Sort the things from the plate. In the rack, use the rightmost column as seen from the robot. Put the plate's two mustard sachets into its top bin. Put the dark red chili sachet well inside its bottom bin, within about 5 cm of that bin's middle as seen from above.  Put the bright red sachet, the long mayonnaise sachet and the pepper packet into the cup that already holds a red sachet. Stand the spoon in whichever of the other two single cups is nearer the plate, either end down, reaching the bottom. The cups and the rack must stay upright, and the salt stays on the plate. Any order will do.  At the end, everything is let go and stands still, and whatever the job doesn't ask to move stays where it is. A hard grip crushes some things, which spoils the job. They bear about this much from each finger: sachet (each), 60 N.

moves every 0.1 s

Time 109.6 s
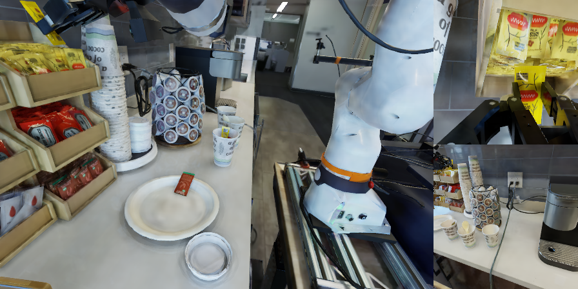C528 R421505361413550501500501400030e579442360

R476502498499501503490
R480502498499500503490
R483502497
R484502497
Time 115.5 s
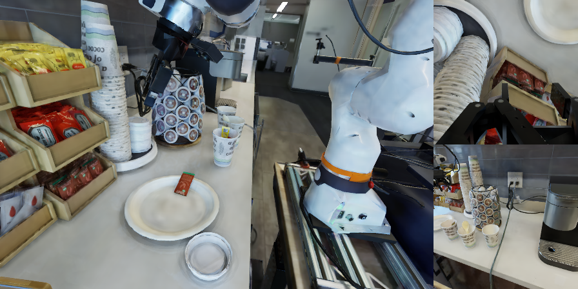C528 R464541371462592490537505407053e599441366

R516527495499481495500
R517529496499480496500
R518531496500477496500
R522536497500473496500
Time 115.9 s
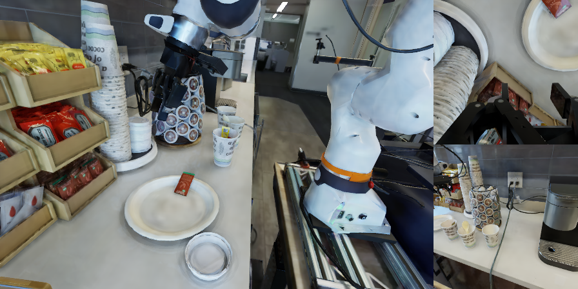C528 R470550372468594486555506417053e597441368

R524539498500472495500
R524541498500471495500
R524541498500471496500
R523541498500471496500
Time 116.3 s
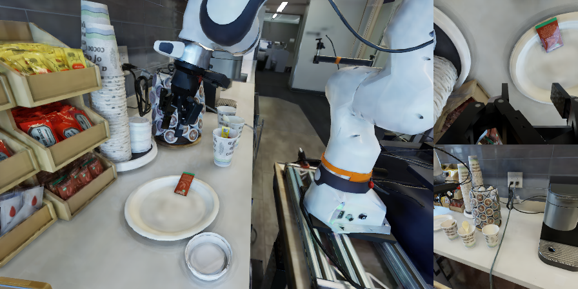C528 R478562374477596481575505434053e593441370

R523540499500471496500
R515528497499479497500
R513525497499481497500
R511523496498482498500
